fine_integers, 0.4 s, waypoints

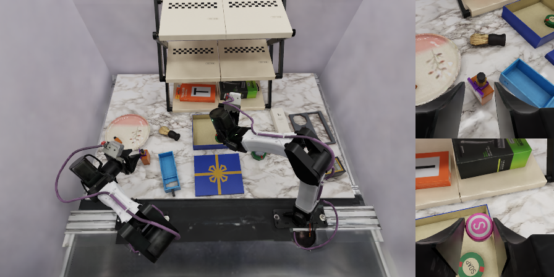R 411 -43 139, 95 -17 -26, -18 -98 1, 35. L 228 337 132, 87 -47 -17, -47 -88 2, 37. Camera -179 54 929, 51 -1 -86, -1 -100 0
41118,-4320,13852,24006,-2120,18336,3504,22806,33721,13156,21227,-5115,17719,3718

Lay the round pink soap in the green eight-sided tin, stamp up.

34057,-11844,16909,24144,-1962,18281,2060,22872,33784,13184,21282,-4991,17697,3744
